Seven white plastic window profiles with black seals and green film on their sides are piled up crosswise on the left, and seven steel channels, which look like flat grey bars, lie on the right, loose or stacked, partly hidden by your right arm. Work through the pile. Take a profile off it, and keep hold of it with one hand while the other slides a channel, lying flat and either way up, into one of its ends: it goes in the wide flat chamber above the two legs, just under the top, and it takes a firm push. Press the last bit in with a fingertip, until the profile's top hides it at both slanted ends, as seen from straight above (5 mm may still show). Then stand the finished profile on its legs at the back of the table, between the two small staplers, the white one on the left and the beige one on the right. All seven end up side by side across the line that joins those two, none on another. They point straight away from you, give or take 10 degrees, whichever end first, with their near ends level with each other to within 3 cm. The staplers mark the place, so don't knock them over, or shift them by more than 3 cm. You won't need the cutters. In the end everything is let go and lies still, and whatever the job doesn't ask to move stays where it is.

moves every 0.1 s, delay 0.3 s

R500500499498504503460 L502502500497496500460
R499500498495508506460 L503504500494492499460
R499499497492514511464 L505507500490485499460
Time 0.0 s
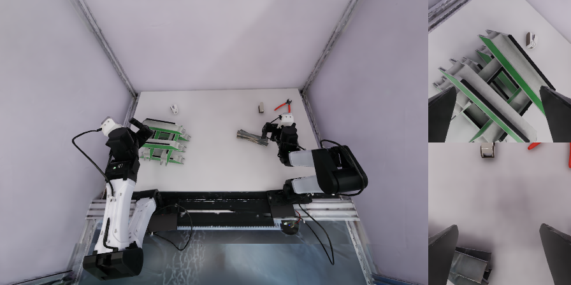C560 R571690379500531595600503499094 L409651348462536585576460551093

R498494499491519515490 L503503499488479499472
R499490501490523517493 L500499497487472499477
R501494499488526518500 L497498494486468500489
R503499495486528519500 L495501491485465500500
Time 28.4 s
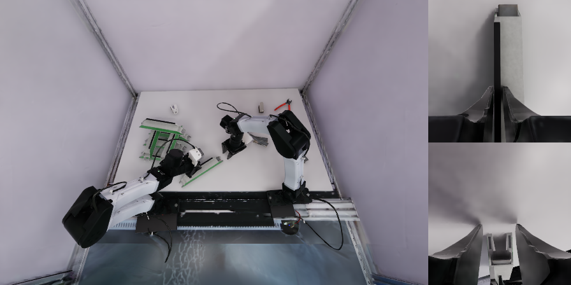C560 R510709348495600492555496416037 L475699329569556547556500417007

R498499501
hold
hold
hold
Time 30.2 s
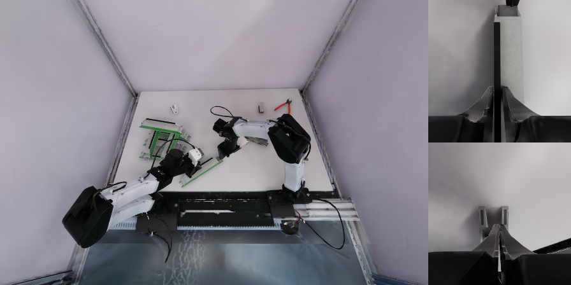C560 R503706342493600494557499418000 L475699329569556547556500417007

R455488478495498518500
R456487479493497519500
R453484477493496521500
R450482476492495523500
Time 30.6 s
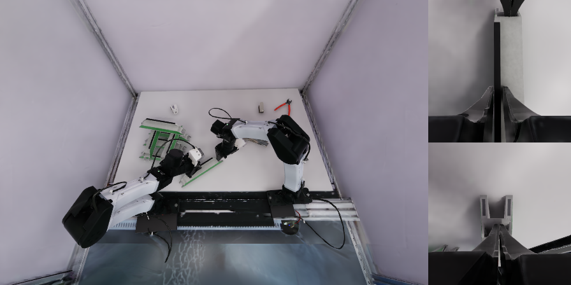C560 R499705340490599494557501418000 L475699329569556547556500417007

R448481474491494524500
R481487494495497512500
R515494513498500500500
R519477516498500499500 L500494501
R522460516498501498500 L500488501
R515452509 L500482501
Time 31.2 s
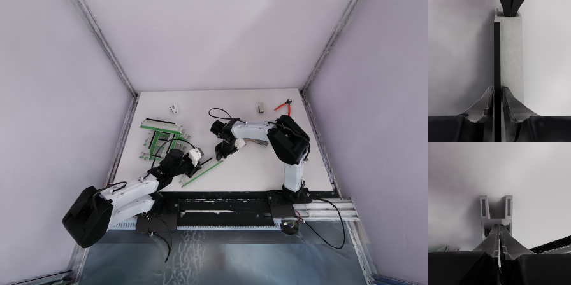C560 R499705340490599494557501418000 L475699329569556546556500417007

R508452498498500500500 L499479501
R506471492497499499500 L501480503503499499494
R508488491496499498500 L504481507505499497493
R507500492495499498500 L506480511507499496493
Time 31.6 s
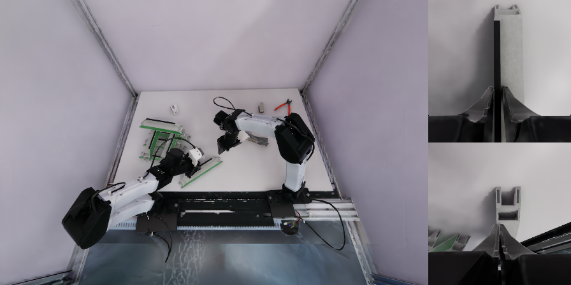C560 R501694346488599495555502417000 L474699328567560544556498417007

R504501495496500499500 L507480513507499495493
R502501497 L507480513508499495493
R501501498 L508480513508499495493
L508480513508499495493
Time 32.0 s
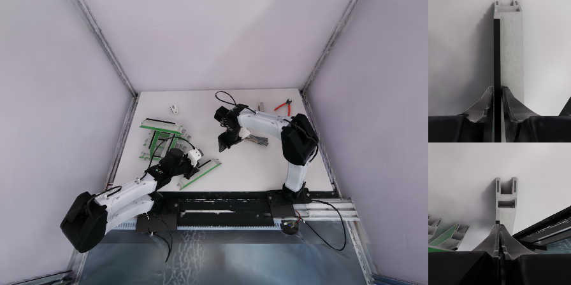C560 R503689345490599493556500417000 L473699326565563542556497417007

L508480513508499495493
L508481513507499495493
L508481513507499495493
L508482512507500495493
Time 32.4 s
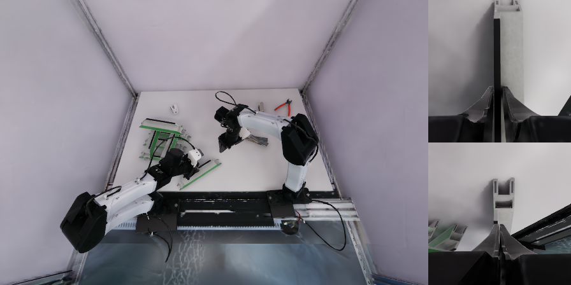C560 R503689344490599492556499417000 L472699325565563542556497417007

L508483510506500495493
R501502500 L507487508505500495493
R501502500 L505490506504500496493
R501502501 L504494504503500498493
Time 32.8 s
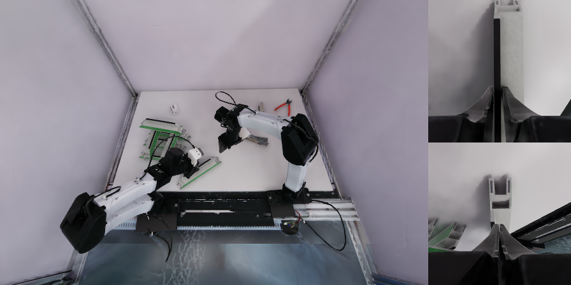C560 R503688344489599492556499417000 L473697327565562544557498418007

R501502500 L502497501
R501502500
hold
hold
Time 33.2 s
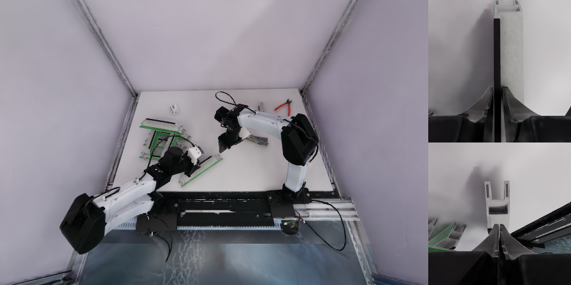C560 R503688344489599492556499417000 L474694329567558546557500418007

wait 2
R515502509
R529502519500501499500
R549503527500509499540 L500492509
R560502529501515499540 L501483519499499500493
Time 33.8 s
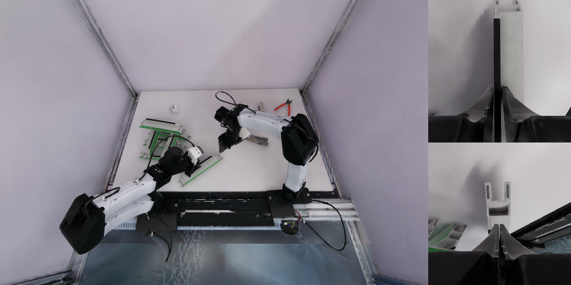C560 R503688344489599491556499417000 L474694329567558547557500418007

R560499522502521499540 L505480531499495500493
R553495520505525500522 L508484537499492500493
R548495519506527499518 L512496541497488501493
R548499519505530498510 L514502549498482501493
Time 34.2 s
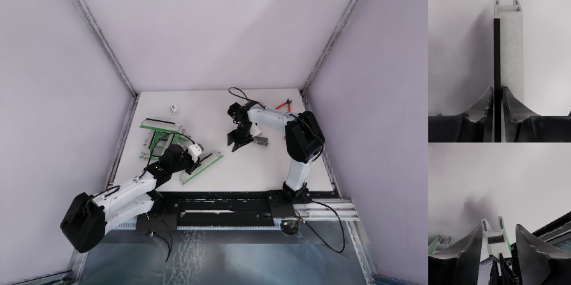C560 R519692351491599488544494411039 L475690333567557549559501419007

R550501522505532497500 L518501560499477500493
R551502522505533497500 L521497567502473499493
R551501522505533496500 L523494573503471498493
R551501522505533496500 L523493576503469498493
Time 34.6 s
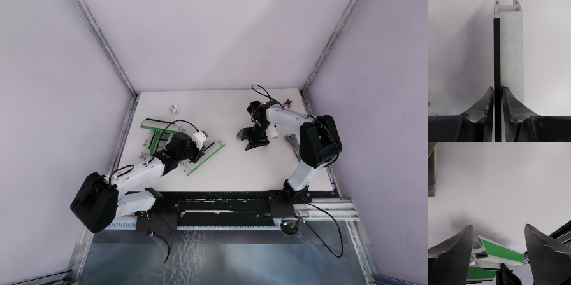C560 R536692355489599492518494402059 L480689345559560554567499426007

R550501521504532496500 L522494577503468498493
R548502519504530496500 L519496577502466499493
R537505516504524496500 L517499574501466500493
R527507512504518496500 L514502570500466501493
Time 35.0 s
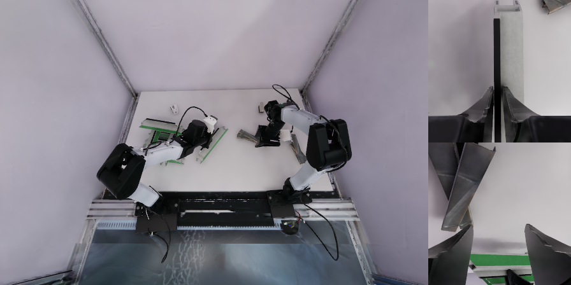C560 R554694361490599496481494402059 L491687370543559569585500447007

R515505509504511497500 L510507564498467503493
R508501507504506498500 L507510558496468504493
R505499507504504498500 L503514551495471504493
R504498505503503498500 L500516546495473505493
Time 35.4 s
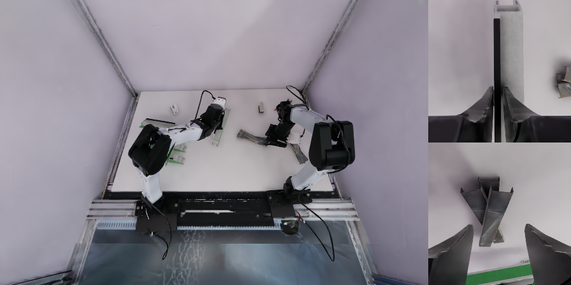C560 R563696364492600498462495408059 L502684395523554581597498474007

R503498504502502498500 L494522538494478506493
R503498503502502498500 L491527535494483507493
R503498503502502498500 L486533529493488508493
R502498502 L485534526493491508493
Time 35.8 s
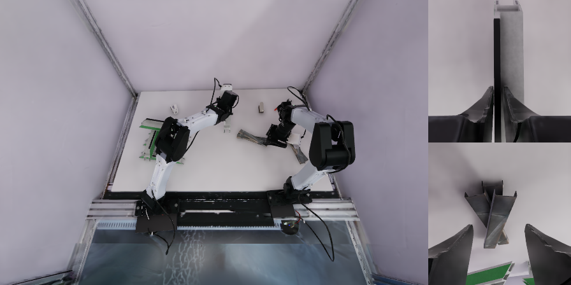C560 R564697364492600499460496408059 L510683414506553584600495497007

R501498501 L482535520494493508493
L481533515495494507493
L482531507495495507493
L486526503496496506493
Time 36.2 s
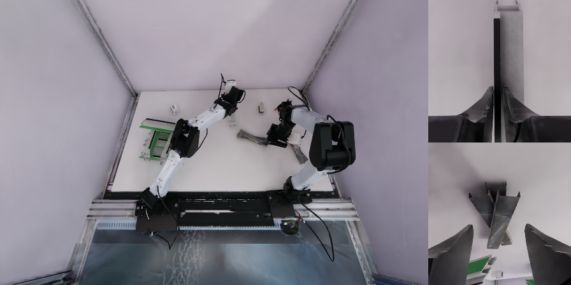C560 R565696365493600500458498409059 L514689423501554584600495502007

L488522502497496505493
L489519501498496505493
L488515501498496505493
L488514500498496505493
